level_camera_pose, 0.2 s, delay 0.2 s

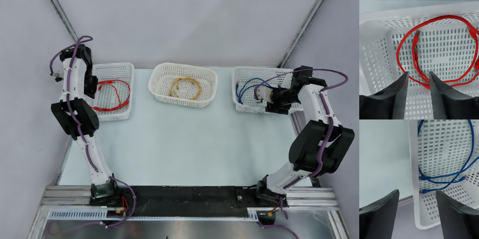R 416 712 496, -21 90 38, 10 -37 92, 57. L -431 705 568, -44 90 6, 0 -6 100, 32. Camera 854, -2 86 51, 100 2 0
R604678374479590538510463592057 L392676392456590506500494600032

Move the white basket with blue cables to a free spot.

R604678374479590538510463592058 L396672381448585511495484599058
